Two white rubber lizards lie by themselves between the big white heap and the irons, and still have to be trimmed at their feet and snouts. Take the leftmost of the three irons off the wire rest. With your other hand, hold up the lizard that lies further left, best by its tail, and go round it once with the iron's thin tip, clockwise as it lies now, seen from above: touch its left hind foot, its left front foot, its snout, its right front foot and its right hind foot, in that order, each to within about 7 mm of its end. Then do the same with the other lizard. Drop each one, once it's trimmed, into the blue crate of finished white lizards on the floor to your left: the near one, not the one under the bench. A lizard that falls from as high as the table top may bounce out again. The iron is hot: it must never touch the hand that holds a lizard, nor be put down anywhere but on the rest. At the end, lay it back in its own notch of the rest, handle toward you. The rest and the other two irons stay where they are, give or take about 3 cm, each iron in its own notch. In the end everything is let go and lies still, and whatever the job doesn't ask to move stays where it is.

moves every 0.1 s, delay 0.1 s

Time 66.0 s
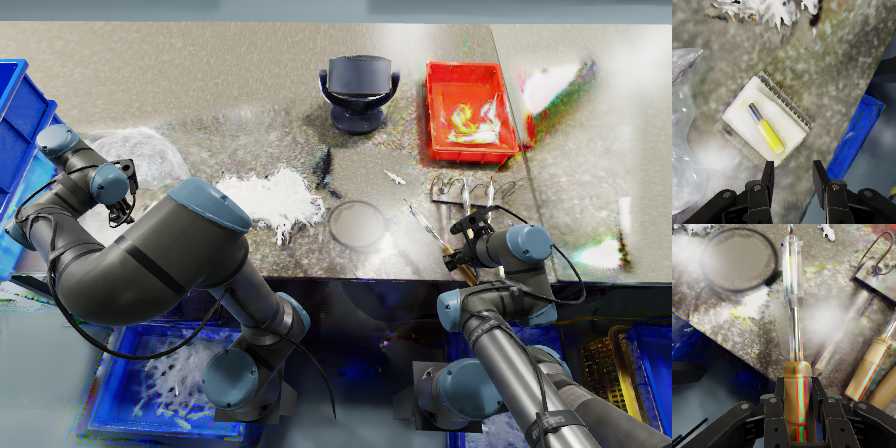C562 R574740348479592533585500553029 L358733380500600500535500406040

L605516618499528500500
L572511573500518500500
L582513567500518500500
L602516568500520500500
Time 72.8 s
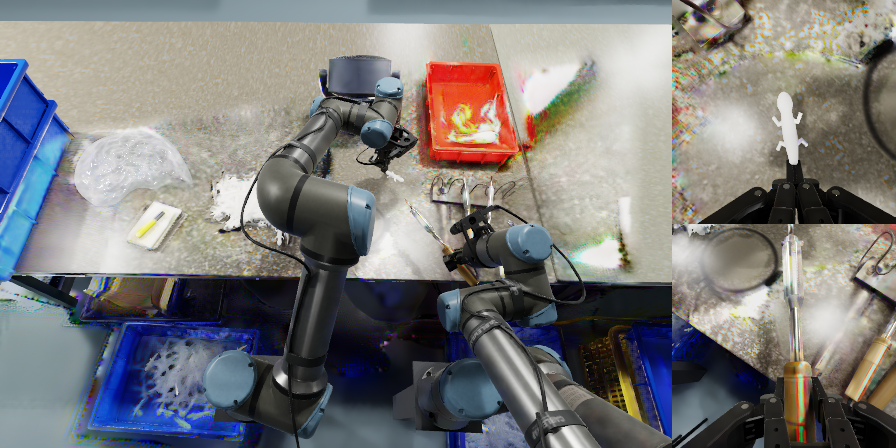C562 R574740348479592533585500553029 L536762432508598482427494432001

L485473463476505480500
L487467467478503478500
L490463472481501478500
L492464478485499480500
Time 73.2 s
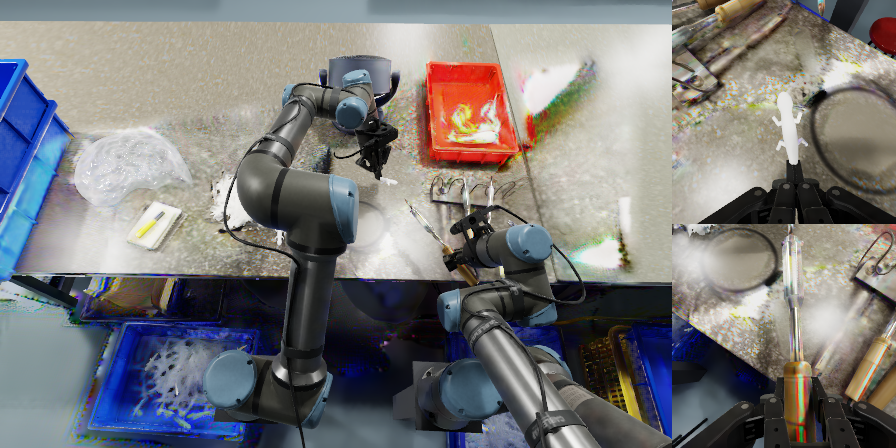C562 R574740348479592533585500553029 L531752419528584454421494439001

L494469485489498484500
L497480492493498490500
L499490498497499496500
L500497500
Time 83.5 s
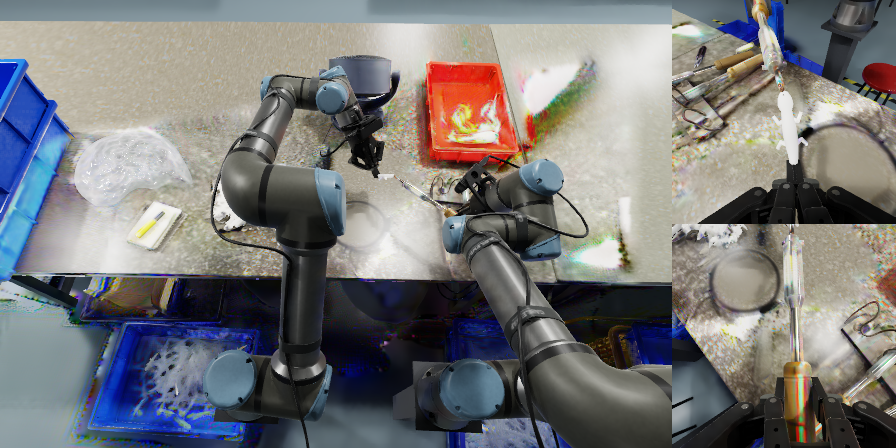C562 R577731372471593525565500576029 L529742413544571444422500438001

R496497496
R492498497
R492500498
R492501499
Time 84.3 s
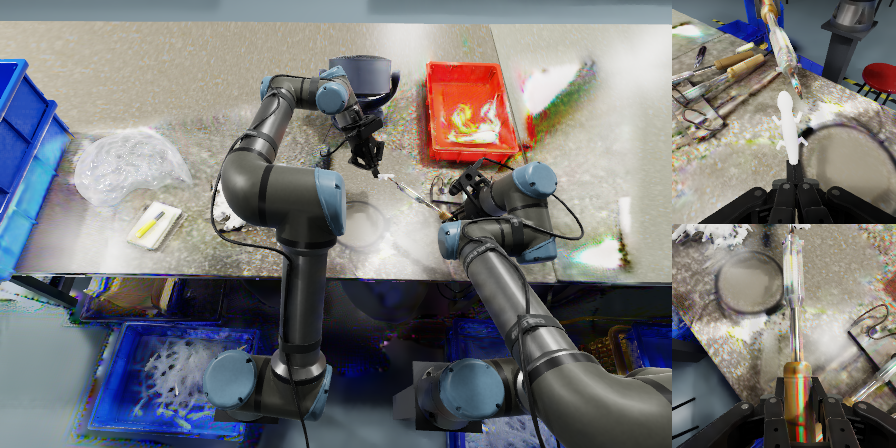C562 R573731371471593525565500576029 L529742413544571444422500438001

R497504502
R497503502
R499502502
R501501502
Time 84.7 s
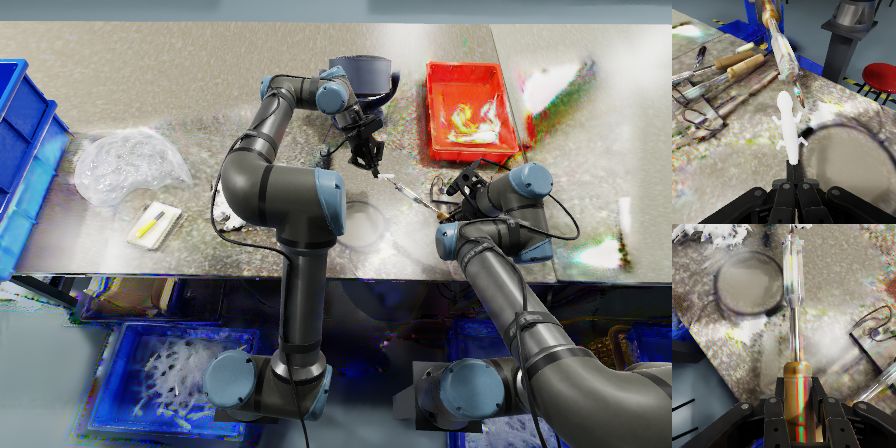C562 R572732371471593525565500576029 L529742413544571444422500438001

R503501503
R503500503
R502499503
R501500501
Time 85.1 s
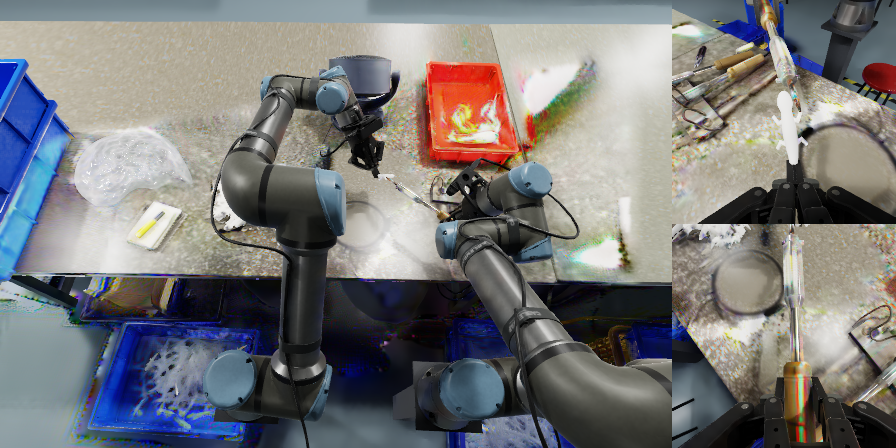C562 R573733372471593524565500576029 L529742413544571444422500438001

hold
R500502501
hold
R500502500
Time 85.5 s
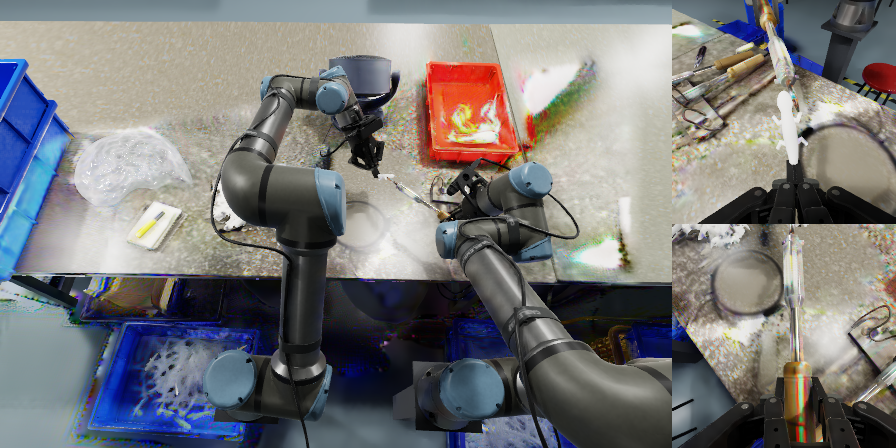C562 R573733372471593525565500576029 L529742413544571444422500438001

R500502499
R500502499
R500502500
R500502500
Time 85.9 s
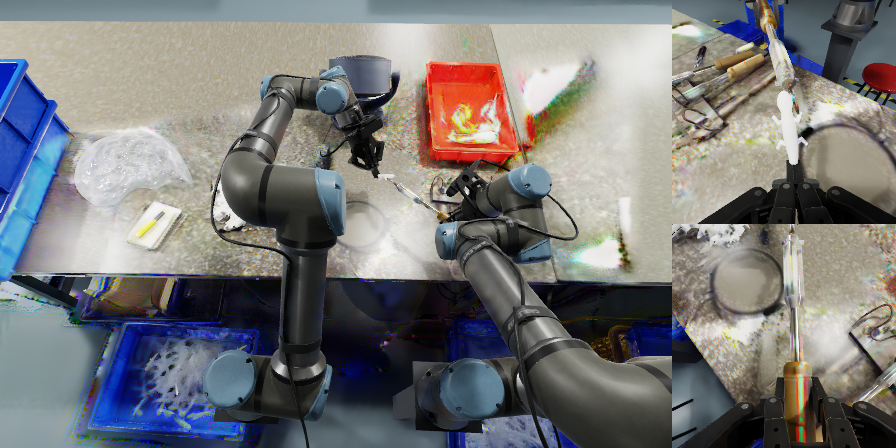C562 R573734372471593525565500576029 L529742413544571444422500438001

R500503500
R500502500
hold
hold
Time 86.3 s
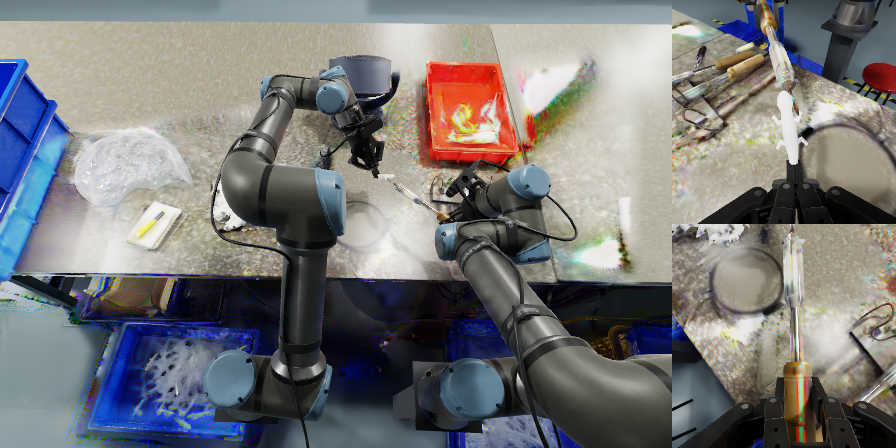C562 R573735372471593525565500576029 L529742413544571444422500438001

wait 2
R499501498
R499501497
R497502495
R496501496
R494503499
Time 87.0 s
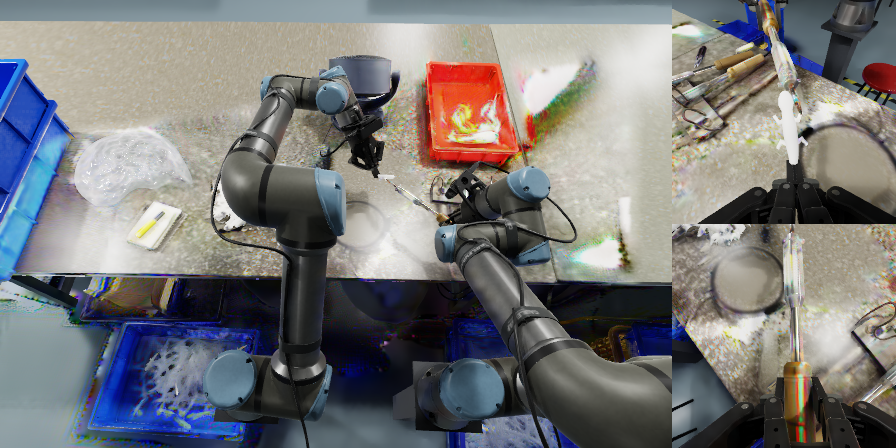C562 R572735371471593525565500576029 L529742413544571444422500438001

R493503503
R493505505
R494504504
R495505504
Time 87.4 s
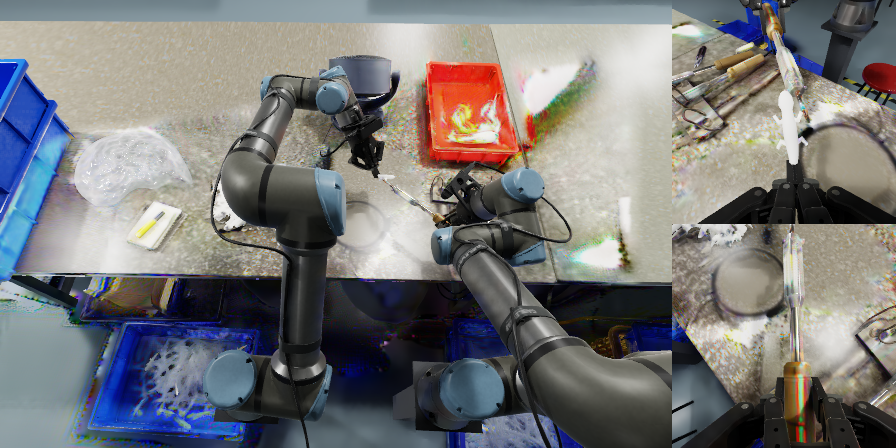C562 R570737372471592525565500576029 L529742413544571444422500438001

R495504504
R496504505
R497503504
R497503505
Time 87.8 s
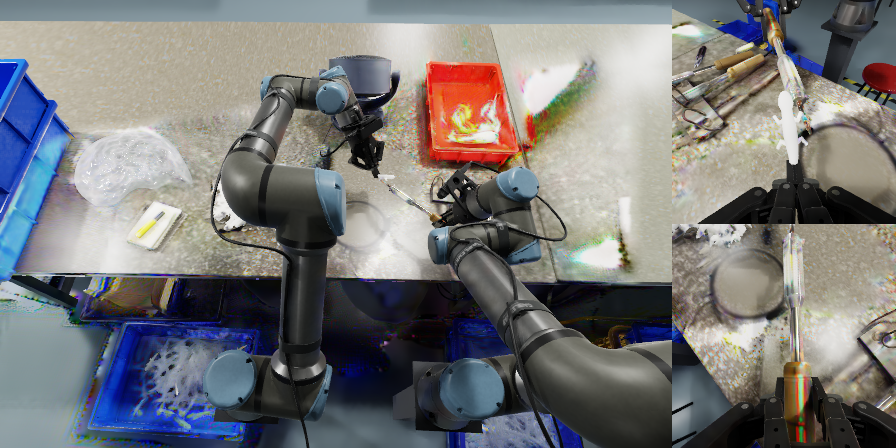C562 R568738373471593525565500576029 L529742413544571444422500438001

R497502504
R498501503
R500500503
R501500503
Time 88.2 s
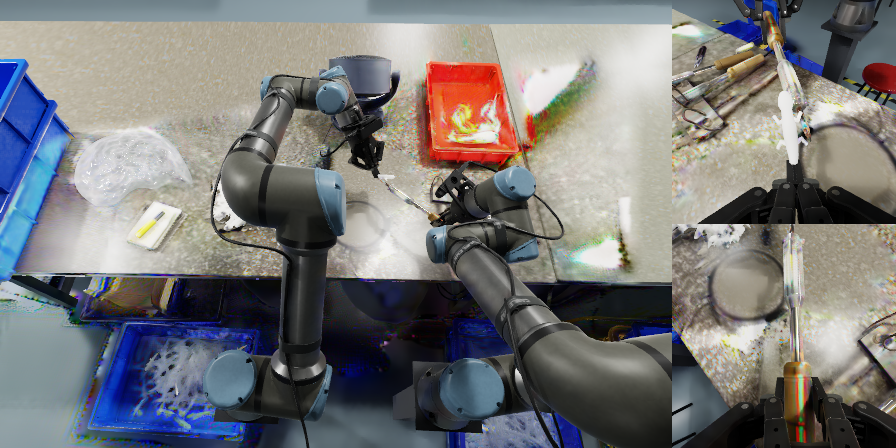C562 R568739374471593524565500576029 L529742413544571444422500438001

R502501503
R503500503
R502500502
R501500502
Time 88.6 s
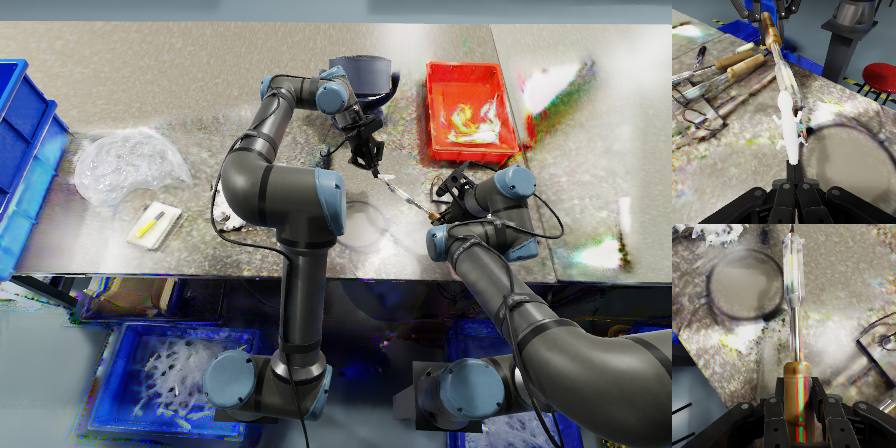C562 R568739375471593525565500576029 L529742413544571444422500438001

R500502500
R500503501
R501502500
R501502500
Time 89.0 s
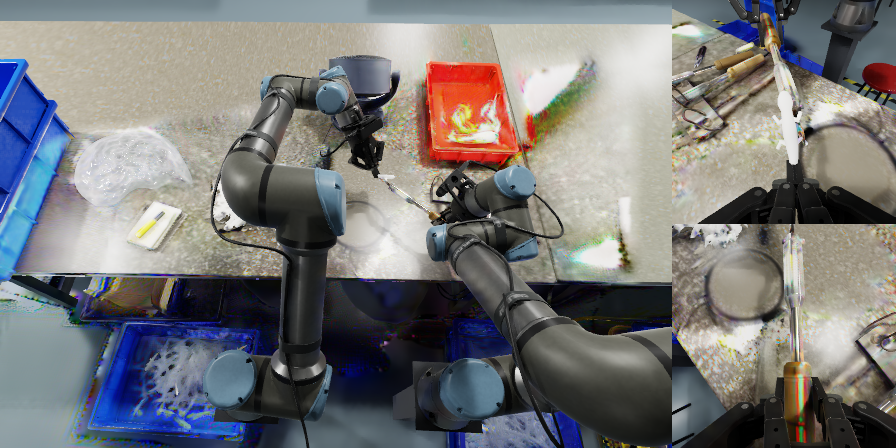C562 R568740375471593525565500576029 L529742413544571444422500438001

R500502500
R500503500
R500504500
R500503499
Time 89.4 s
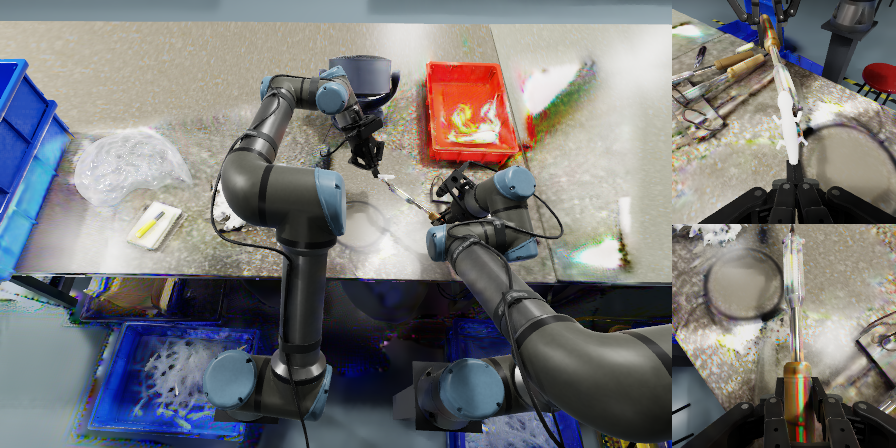C562 R569741376471593525565500576029 L529742413544571444422500438001

R500503499
R500502499
hold
hold
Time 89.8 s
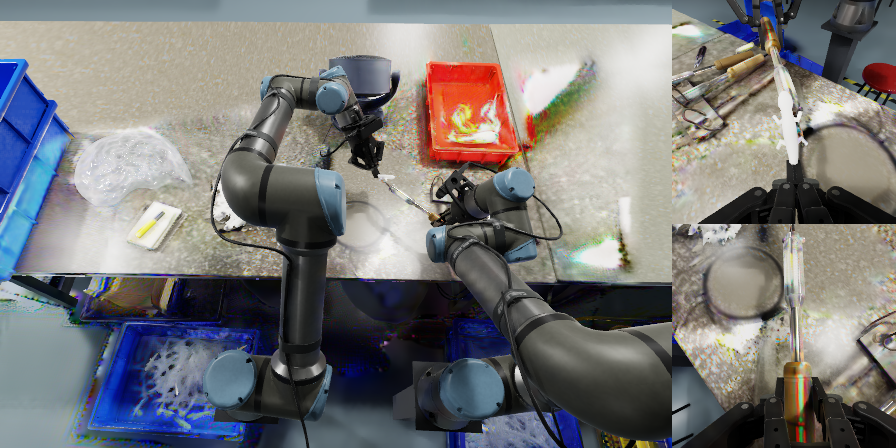C562 R569741375471592525565500576029 L529742413544571444422500438001

hold
hold
R503499488500504500490
R510498463500511500490
R517498441500518500490
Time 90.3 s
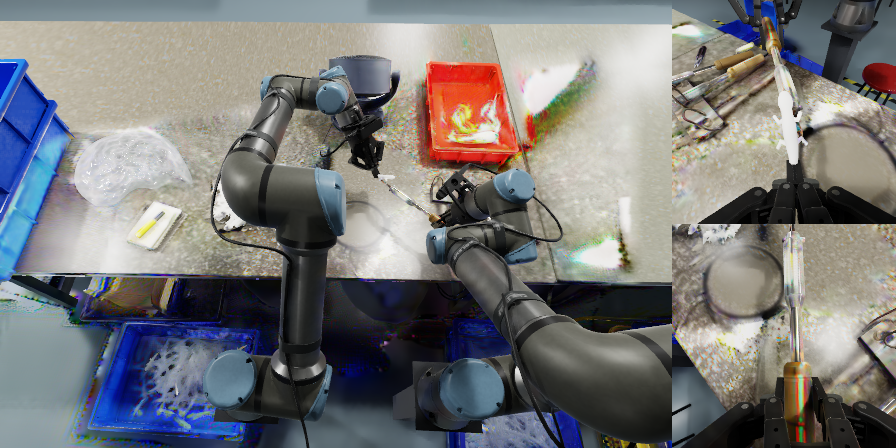C562 R569741373472593525567500574029 L529742413544571444422500438001

R517501446501517500490
R509501471501510500490
R503501493501503500490
R500499501
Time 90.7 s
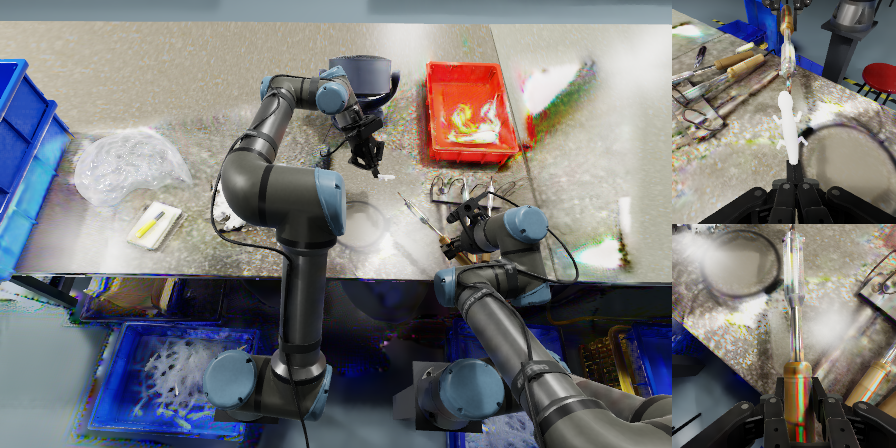C562 R574742357477592530579500561029 L529742413544571444422500438001

hold
hold
L495500502
L480499507502498500500
L457499515503494501500
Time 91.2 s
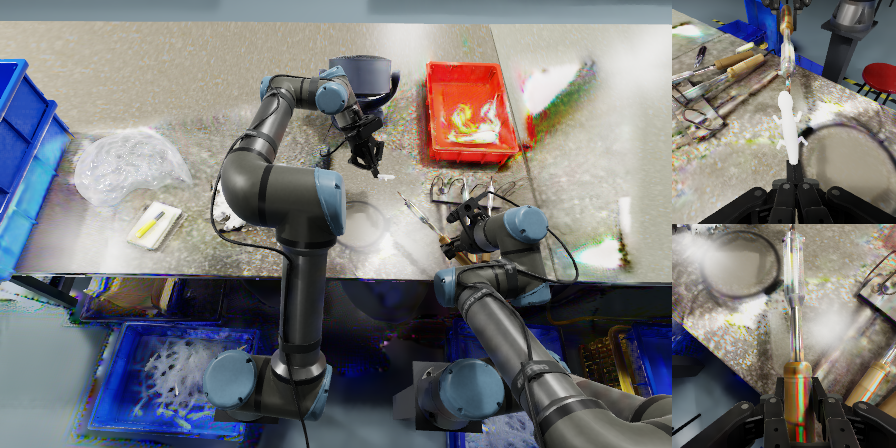C562 R574742357477592530579500561029 L528742414544571445422500438001

L432498520505490503500
L410496522506487505500
L390495520507485506500
L372495515507483507500
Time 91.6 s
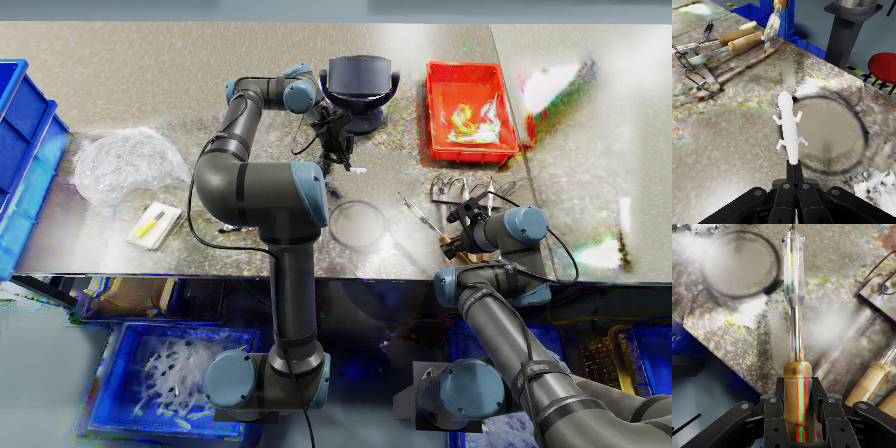C562 R574742357477592530579500561029 L503742421547576455430501428001

L358496505508480508500
L348496492508478510500
L400497490505485507500
L398497480504485508500
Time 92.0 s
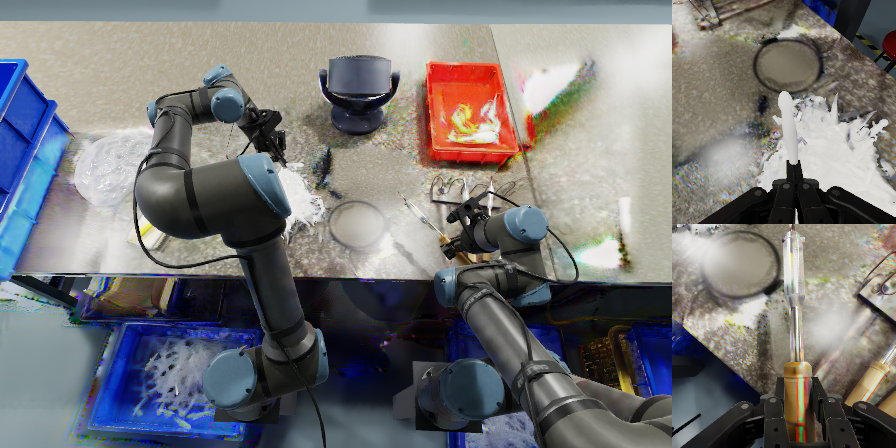C562 R574742357477592531579500561029 L453741422548584474449502414001

L385498466505482509500
L397498468504483508500
L401498457504483509500
L394499442503480511500
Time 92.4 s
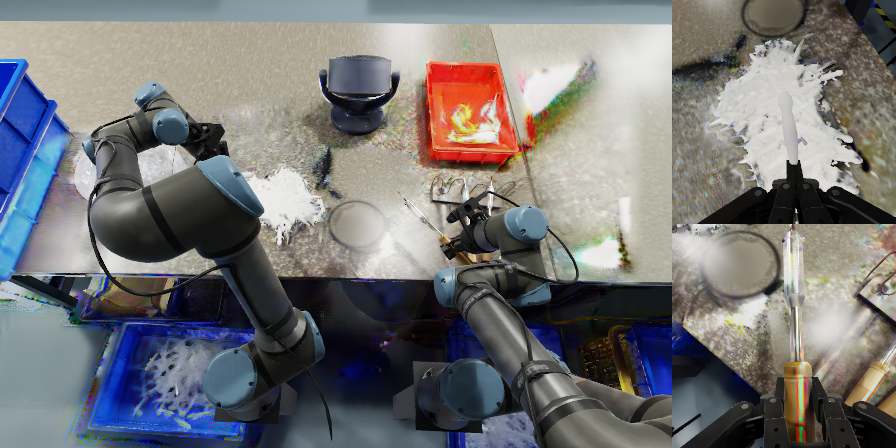C562 R574742357477592531579500561029 L417740413543589487467502406001

L406499446502482509500
L415499438501482509500
L414500424500480511500
L424500431500482510500
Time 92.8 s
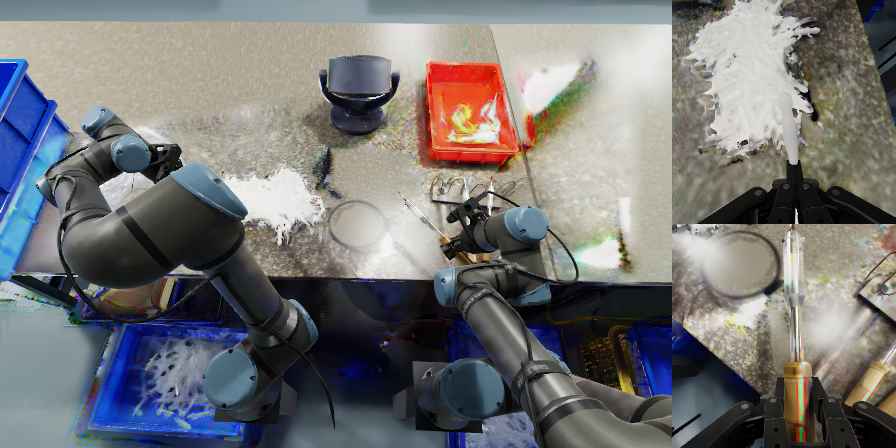C562 R574742357477592531579500561029 L383741392534594498489502401001

L436500428499483510500
L440501417499481510500
L426502383498474514500
L444501389497476512500
